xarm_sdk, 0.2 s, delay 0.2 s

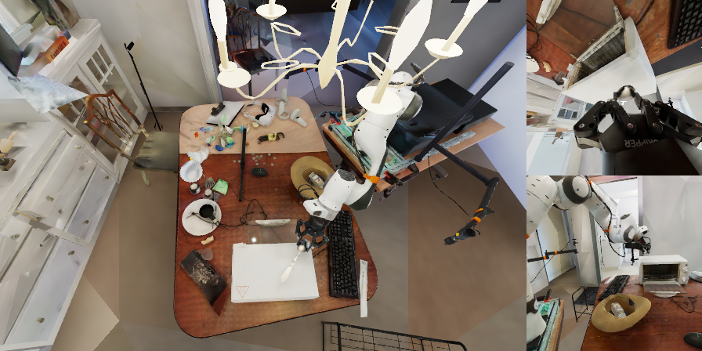R 732 423 279, 57 29 -77, -49 87 -3, 44. Camera 991 578 1195, -24 -49 -84, -90 43 0
arm.set_servo_cartesian([731.7, 422.6, 279.4, -177.7, 39.6, -149.2])
arm.set_gripper_position(426)

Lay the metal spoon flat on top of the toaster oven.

arm.set_servo_cartesian([743.3, 435.0, 231.4, -178.5, 39.5, -149.5])
arm.set_gripper_position(34)
